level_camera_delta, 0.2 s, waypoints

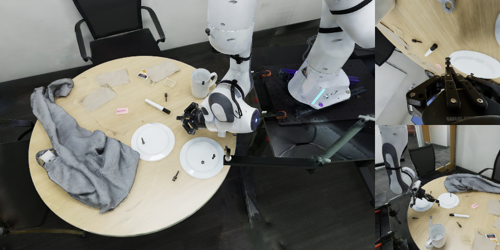R -32 829 553, -71 58 41, -13 46 -88, 5. Camera 925, 0 85 53, 100 0 0

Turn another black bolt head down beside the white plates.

R504508502472526523495
